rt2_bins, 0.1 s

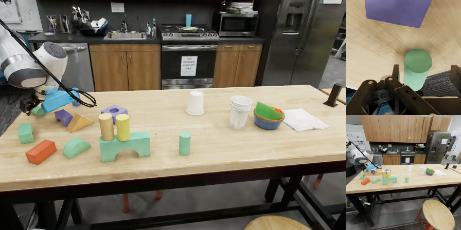R 699 136 33, 25 56 -79, -91 42 1, 71. Camera -56 -476 487, 87 7 -50, 9 -100 3

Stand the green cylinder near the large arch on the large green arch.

0 128 128 128 128 128 128 45
